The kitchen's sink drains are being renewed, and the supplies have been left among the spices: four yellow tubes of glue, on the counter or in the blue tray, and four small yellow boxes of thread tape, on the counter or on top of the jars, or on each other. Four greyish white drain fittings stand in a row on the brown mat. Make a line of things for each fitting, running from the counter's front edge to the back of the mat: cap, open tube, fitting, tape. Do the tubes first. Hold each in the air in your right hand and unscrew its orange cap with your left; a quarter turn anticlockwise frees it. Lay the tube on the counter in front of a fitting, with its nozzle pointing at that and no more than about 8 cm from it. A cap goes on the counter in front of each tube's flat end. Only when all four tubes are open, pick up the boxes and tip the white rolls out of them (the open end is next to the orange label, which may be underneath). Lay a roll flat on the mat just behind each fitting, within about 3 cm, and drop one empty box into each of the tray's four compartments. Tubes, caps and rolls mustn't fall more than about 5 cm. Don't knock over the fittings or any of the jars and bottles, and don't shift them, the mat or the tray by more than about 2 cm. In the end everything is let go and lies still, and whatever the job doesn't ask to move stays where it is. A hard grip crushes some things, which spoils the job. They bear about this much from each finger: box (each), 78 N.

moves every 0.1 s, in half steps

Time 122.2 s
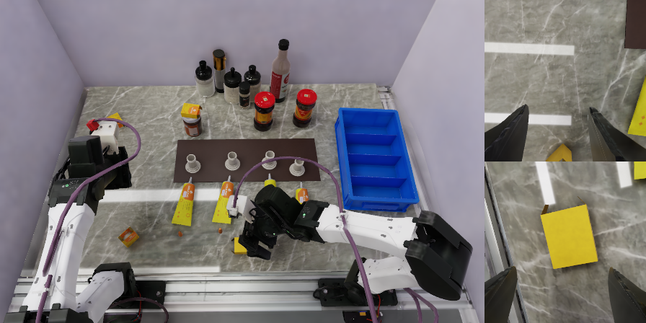C558 R506722327432573503516511598069 L420692363497569573600499505048

R484472512533452538500
R484474512524472527500
R483476511518484522500
R479472511514488519500
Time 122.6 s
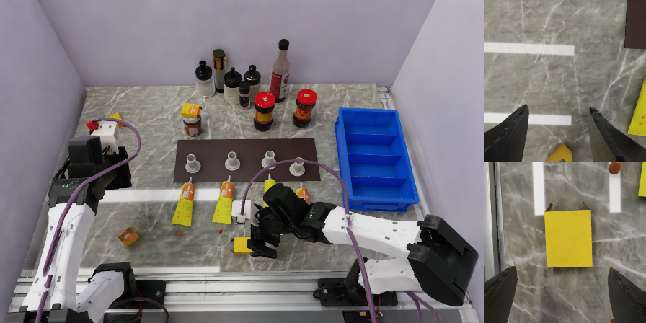C558 R506722327427568498503506600069 L420692363497569573600499505048

R479472511513492518500
R480474513512492516500
R481474512512494516500
R483476511510494515500
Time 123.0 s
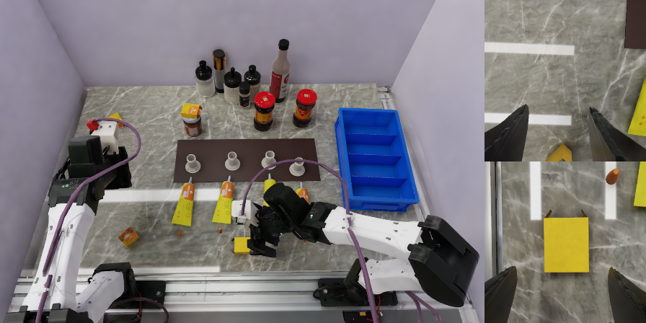C558 R505720328424566498500503600069 L420692363497569573600499505048

R486482509506496510500
R493492507504498507500
R497498502
hold
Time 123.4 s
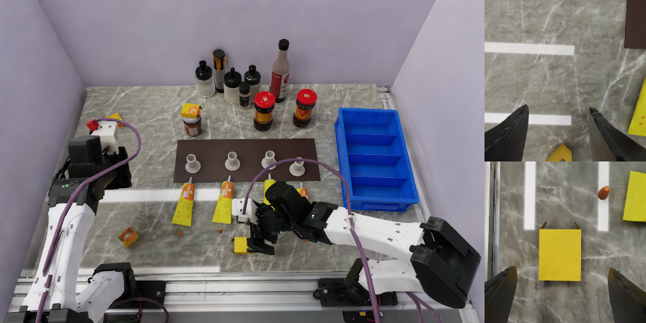C558 R503718329421562499498500600069 L420692363497569573600499505048

R502504499
R502504499
R502504499
R502504499
R502504499
R502504499
R502504499
R502504499
R502504499
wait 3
R484518508503502505500
R467534516509502514500
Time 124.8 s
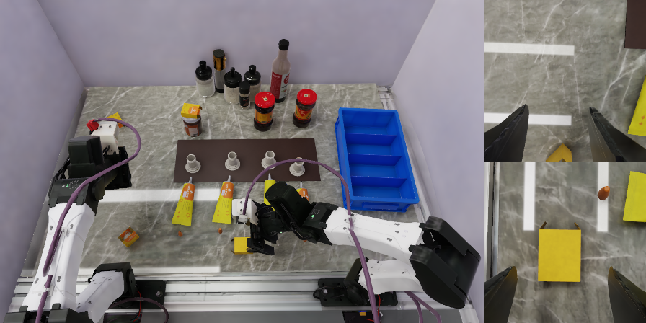C558 R503720329421562499498499600069 L420692363497569573600499505048

R477576505503500505500
R491602494498500497500
R492568495
R488526503
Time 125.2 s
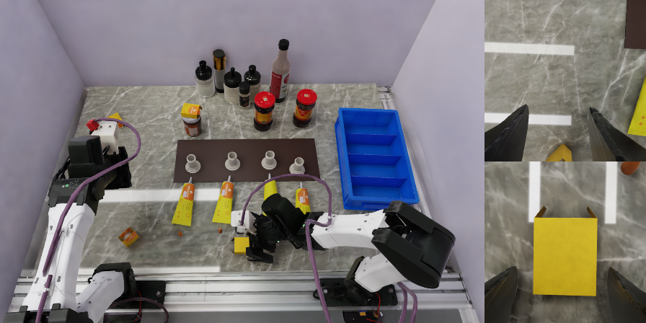C558 R504734327424565497498503600068 L420692363497569573600499505048

R500500500500500500500
R500500500
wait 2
R501498497
R501494497
R493494500501500502500
R487494501503500505500
R488494503
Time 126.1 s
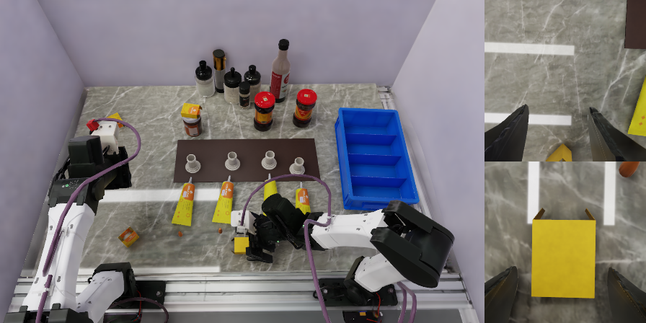C558 R504734328423564497498502600068 L420692363497569573600499505048

R489494505
R489496505
R490496504
R490496504
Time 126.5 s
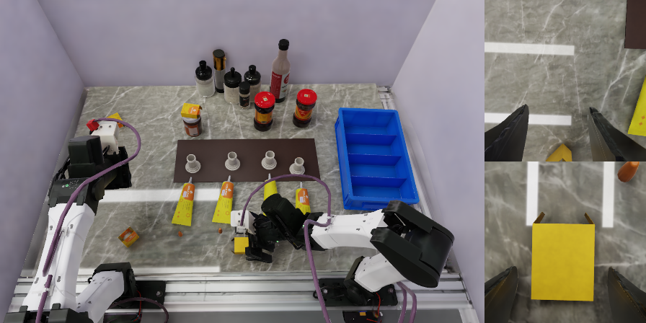C558 R503734328423563497497501600068 L420692363497569573600499505048

R493498504
R495500503
hold
hold
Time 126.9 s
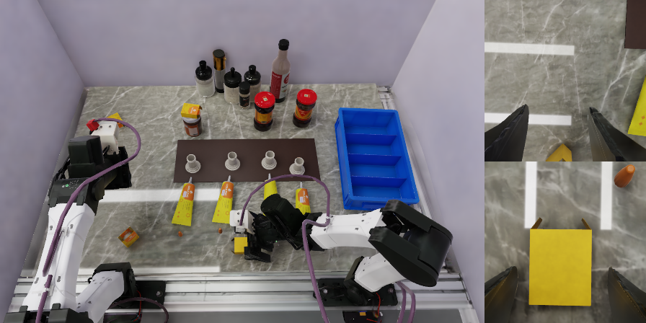C558 R502734328422563498498501600068 L420692363497569573600499505048

hold
hold
hold
R502500499499500498460
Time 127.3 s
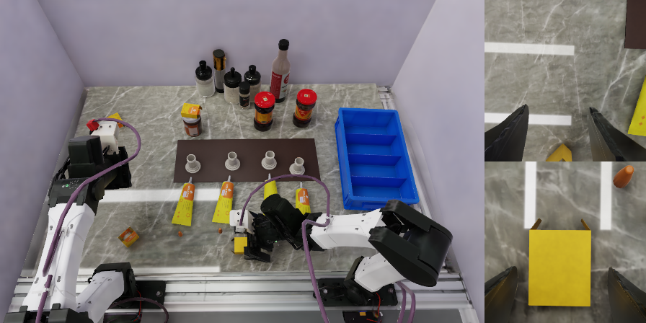C558 R502734328422563498498501600062 L420692363497569573600499505048

R502500499499500498460
R502500499499500498460
R502500499499500498460
R502500499499500498460
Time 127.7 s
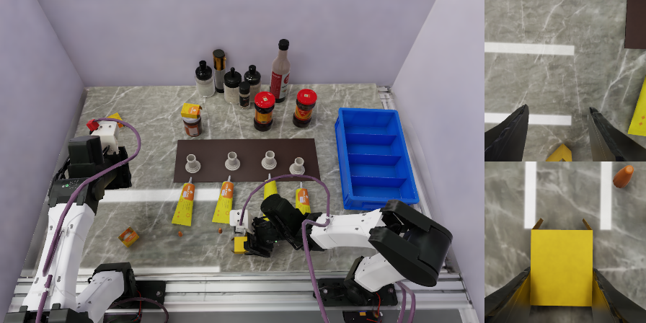C558 R502734328422563498498501600042 L420692363497569573600499505048

R502500499499500498460
R505494497498500497490
R510490494496500493490
R512476493496500493490
R512464493496500493490
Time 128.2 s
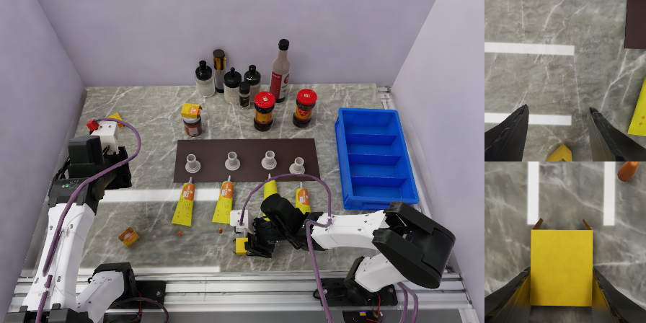C558 R504733327424565497498503600042 L420692363497569573600499505048

R513444499496498493490
R512426504497496495490
R524404520498488497490
R541394531495482496490
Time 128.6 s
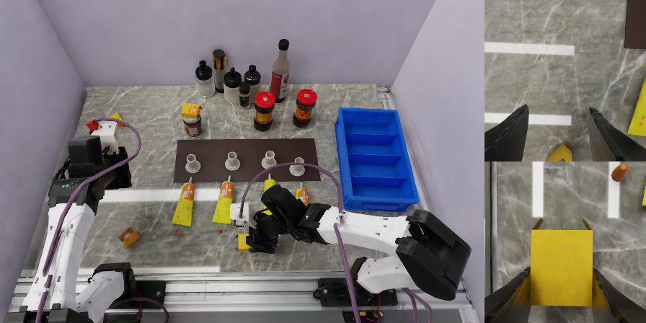C558 R506723329426567496499504600042 L420692363497569573600499505048

R556388552496478498490
R565388558496474498490
R572394566497472499490
R575406571497470499490
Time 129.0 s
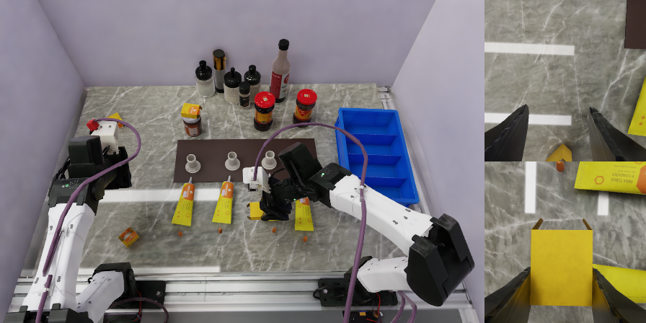C558 R514704345427568496496502600042 L420692363497569573600499505048

R579428580494472499490
R579440585494472499490
R580458594496474500490
R579470599499474503490
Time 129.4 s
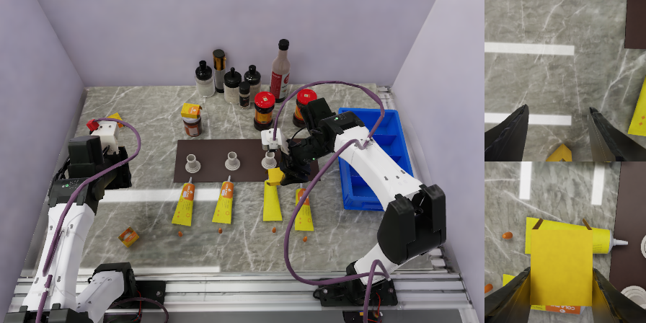C558 R527696366430571493491501600042 L420692363497569573600499505048

R578496602499476503490
R578512605499478506490
R575534604499480506490
R572548603499482506490
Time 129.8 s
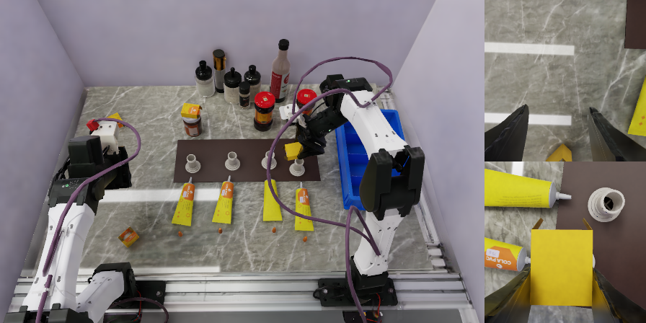C558 R540700388432572490486500599042 L420692363497569573600499505048

R568568597500484504490
R563580593502486503490
R550584572501490502490
R542582559504492502490
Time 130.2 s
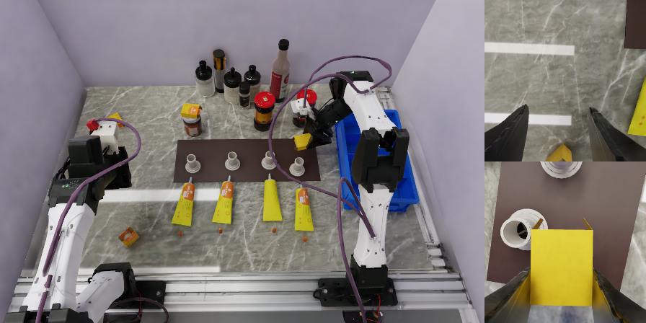C558 R549715404432572488482500598042 L420692363497569573600499505048

R527570535503496501490
R518560529506498498490
R510552515506498494490
R507556500501500490490
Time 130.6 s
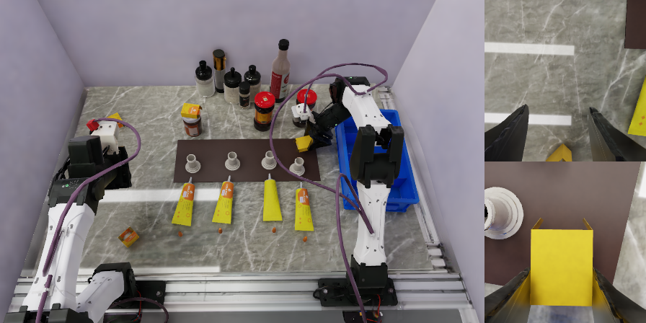C558 R552724409434574489481498598042 L420692363497569573600499505048

R505548490495500492490
R504528491494500494490
R500508496
R497506492
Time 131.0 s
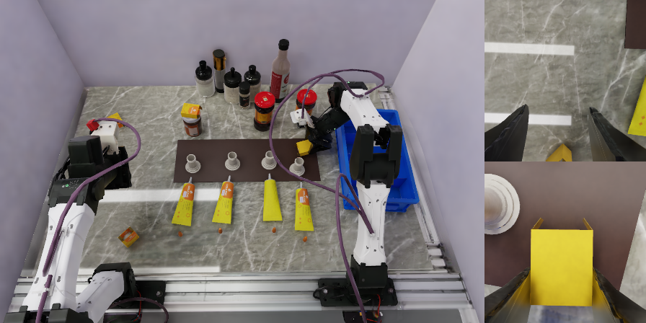C558 R553729408437577489481498598042 L420692363497569573600499505048

R496504490
R496504490
R496504490
R497504492
R497502492
R497500492
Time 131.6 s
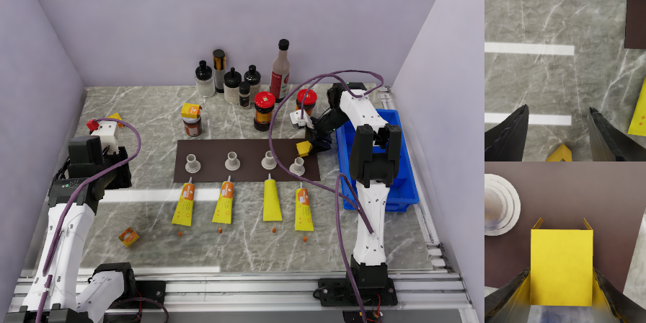C558 R553730408437577488481500598042 L420692363497569573600499505048

R498496494
R498494497
R498496497
R497496499
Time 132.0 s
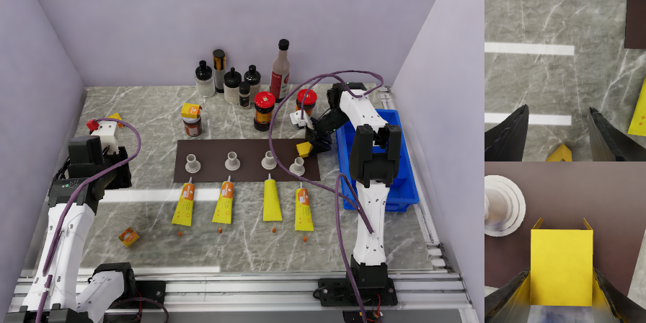C558 R553730407437576487481501598042 L420692363497569573600499505048

R498496501
R498496501
R498496501
R498496501
R498496501
hold
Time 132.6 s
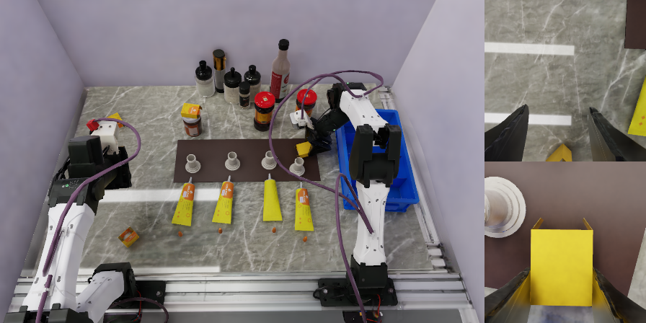C558 R553730407436576487481501598042 L420692363497569573600499505048

hold
hold
R505500504504502483490
R510502508508504467490
R510502508510506451490
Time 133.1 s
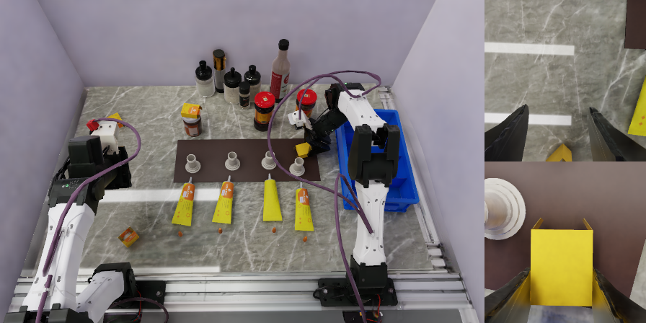C558 R552731407440579486482503598042 L420692363497569573600499505048

R510494508515506441490
R514482510518506434490
R516480511520506431490
R519478512520506431490
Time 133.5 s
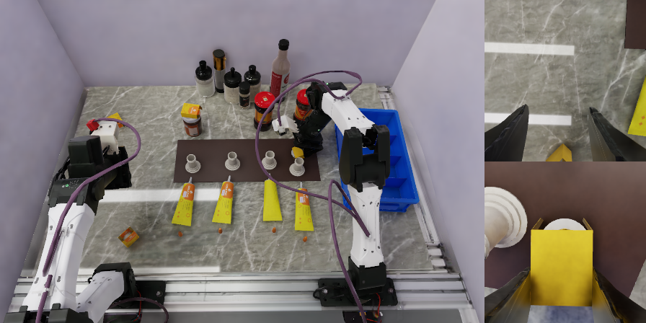C558 R549730406462592489481504598042 L420692363497569573600499505048

R524476511522508430490
R516478511518506446490
R513478513517504463490
R519478514513502483490
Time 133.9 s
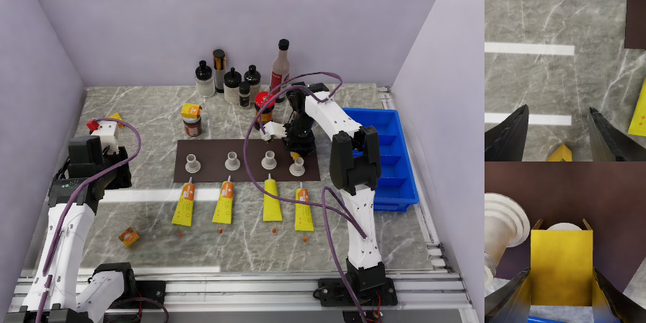C558 R547730405483598492481504598042 L420692363497569573600499505048

R521476515510498494490
R530474517510498501490
R538472519508498505490
R545468519507498507490
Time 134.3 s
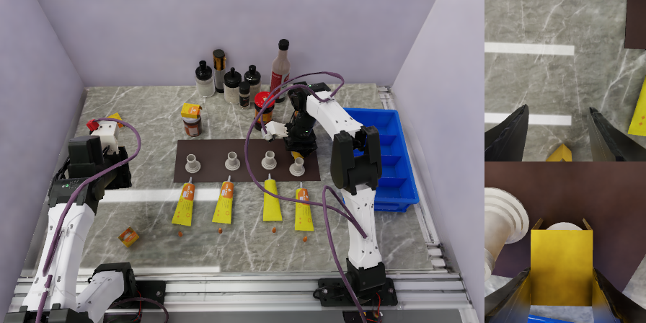C558 R548730405482598492481504598042 L420692363497569573600499505048

R548466517506498510490
R543464520507496512490
R539460520509494514490
R541444524511496510490
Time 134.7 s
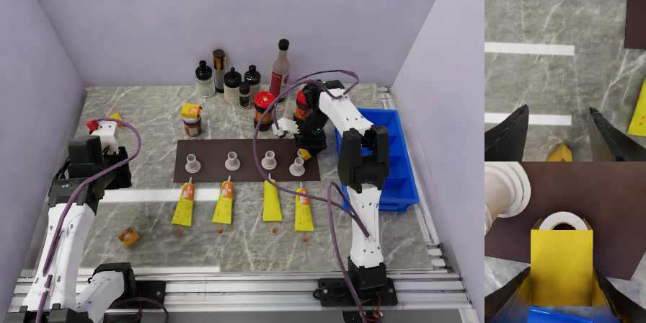C558 R555728406475596490483506598042 L420692363497569573600499505048

R548432527513498506490
R537440521511498503490
R526456515509496499490
R514474508506496498490
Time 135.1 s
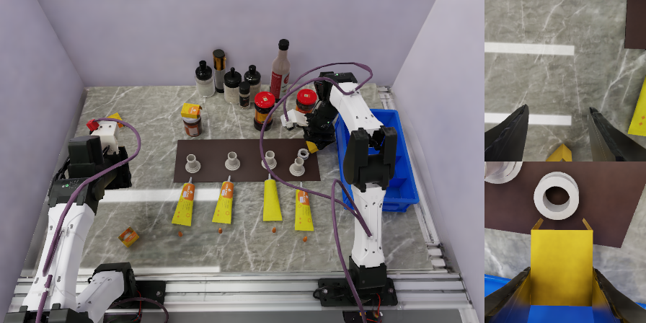C558 R560723408472596493484503599042 L420692363497569573600499505048

R509480506505496497490
R508482509508496497490
R507482512510496496490
R507484512508496497490
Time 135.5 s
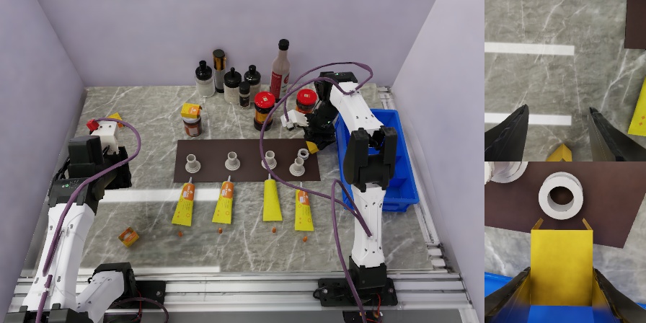C558 R560723408472596492483503598042 L420692363497569573600499505048

R507484512508498497490
R506486510508498497490
R508490505
R508492502
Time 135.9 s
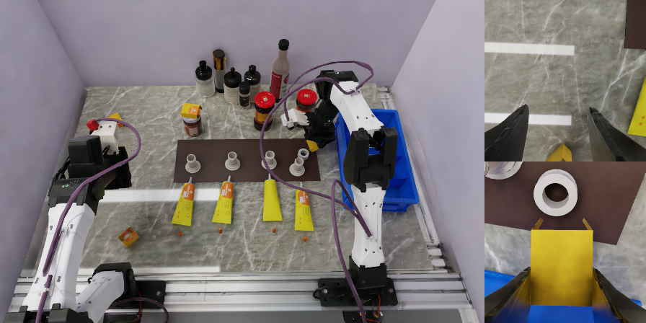C558 R560721409473596493481501598042 L420692363497569573600499505048

R507494503
R506496501
hold
R502506499
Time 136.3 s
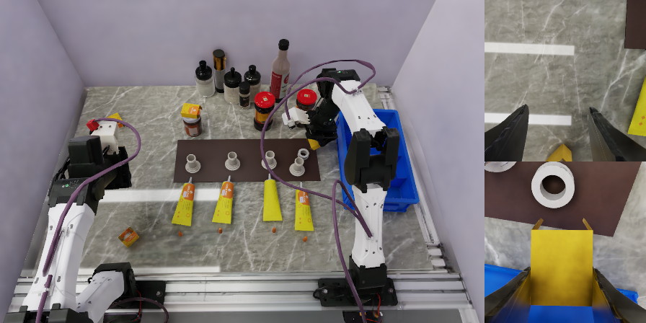C558 R561720409473596495481499598042 L420692363497569573600499505048

R499508498
R498508497
R500506496
R500504496
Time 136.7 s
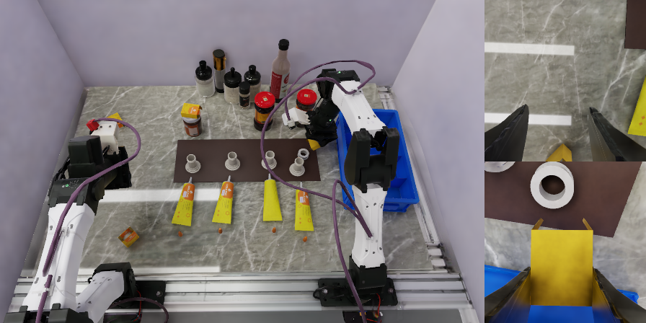C558 R561720409473596495481499598042 L420692363497569573600499505048

hold
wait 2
R503510501500500500490
R504518502503500501490
R506526501
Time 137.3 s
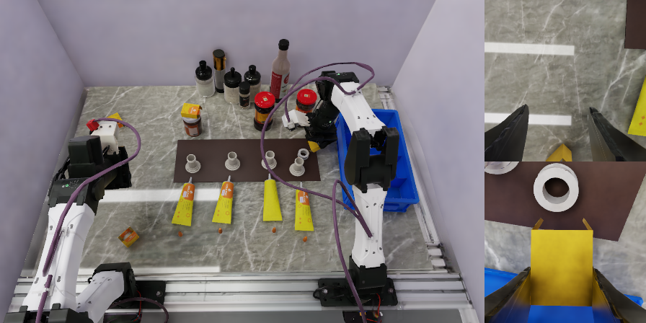C558 R561723408474596494481501598042 L420692363497569573600499505048

R506526501
R504524502504500500490
R503524501503500501490
R502514503
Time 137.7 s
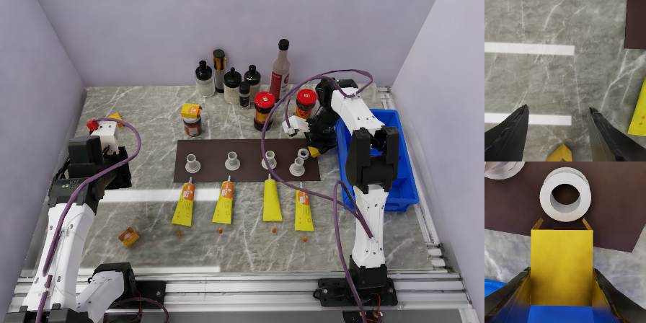C558 R562727407474596493482502598042 L420692363497569573600499505048

R502506506
R501498509
R500498507
R502498506
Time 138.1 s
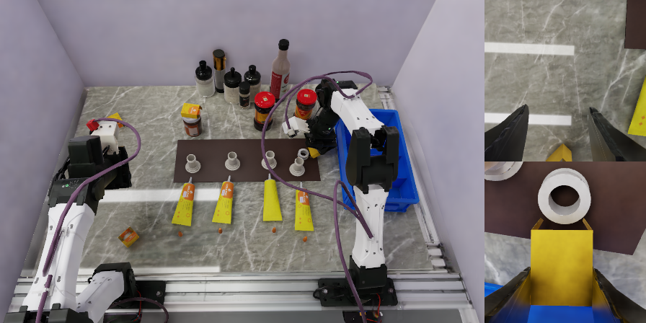C558 R562728407474596494482501598042 L420692363497569573600499505048

R500496504
R500496504
R499498503
R499496503
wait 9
R494498502
R488498500500498500490
R481498500500496500490
R475498497500494500490
R470498498500492500490
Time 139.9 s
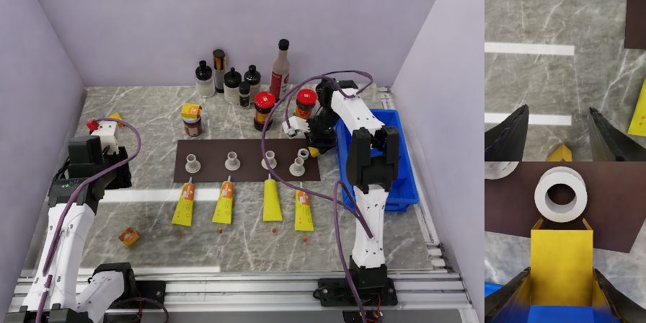C558 R562728408474596494481500598042 L420692363497569573600499505048

R465500494500492500490
R460500492500490500490
R459500491500490500490
R468500494500492500490
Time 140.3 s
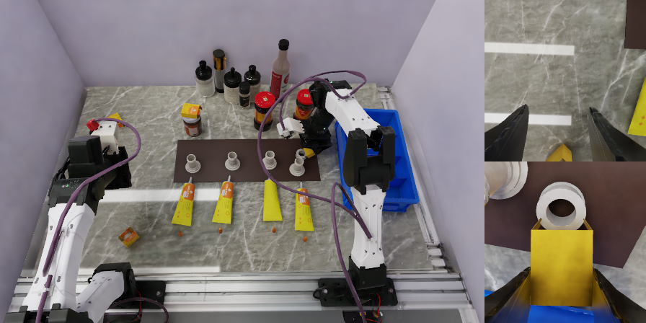C558 R557728407474596494477500597042 L420692363497569573600499505048

R478502495
R488502496
R491504496
R491504496
R491504496
R493504497
R494504499
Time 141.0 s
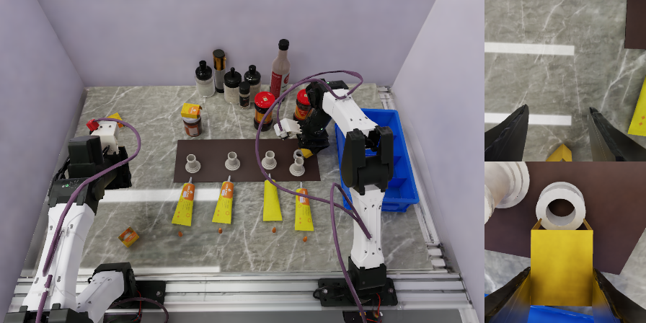C558 R555727407474596493476500597042 L420692363497569573600499505048

R494502499
R496504498
hold
hold
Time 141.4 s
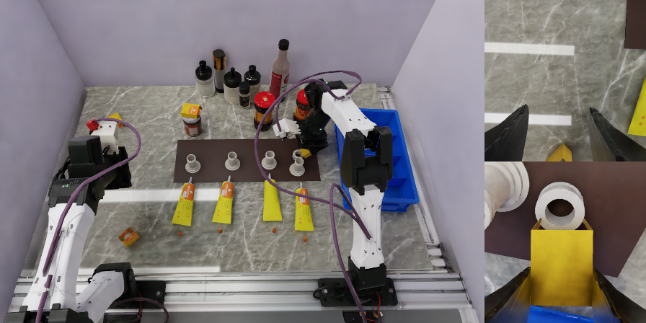C558 R555727407474596494475500597042 L420692363497569573600499505048

R502504499
R503502498
R501502497
R501502497
R501502497
R501502497
R502502499
R502502499
R502502499
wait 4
R510496496497502499490 L501524471475484487500
R521490496497506499490 L503548441451470474500
R528470492494508499490 L505562421428458465508
R537452491493510500490 L503566408418450460508
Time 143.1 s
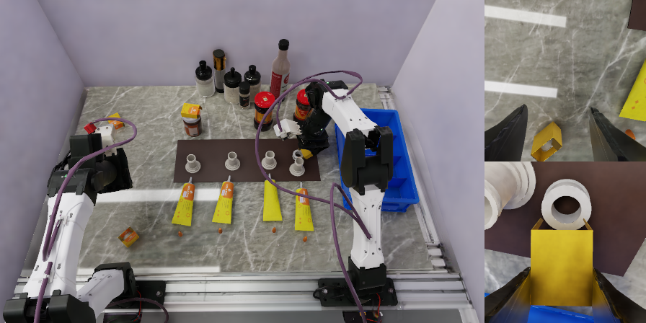C558 R556727405474596492476502597042 L419697358496582557598492518053

R541426493494512502490 L506566404413446456511
R540410496495514503490 L508560400412446454505
R543402508496532519490 L512556403414446453508
R545400519496548535490 L516552405412446451505
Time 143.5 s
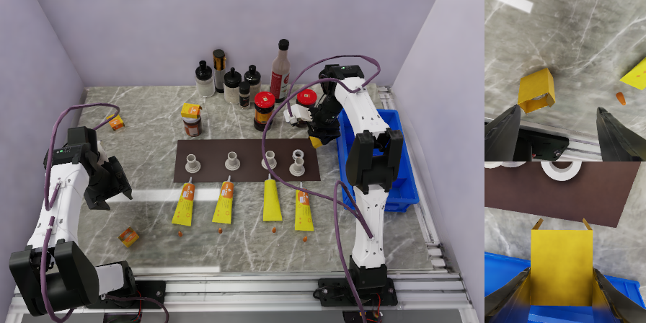C558 R562712408470595497484498599042 L417707348503598520587487548063

R560418543500564552490 L515550408412446451508
R571444560501572561490 L516548409411446452505
R579482580504574571490 L513532428432458463500
R581504598512572575490 L514518444450470473500
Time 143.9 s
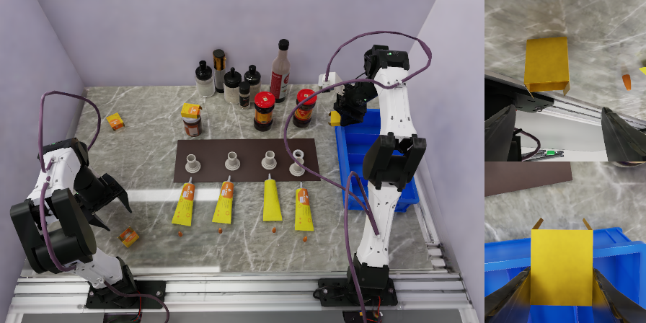C558 R577700417450585518521492597042 L416716339521597487570494571069

R579528606519562571490 L518502458469482481500
R581544614524554565490 L520496464476488484500
R562572586518538548490 L521494466478492488500
R546590561512524535490 L521494466478494488500
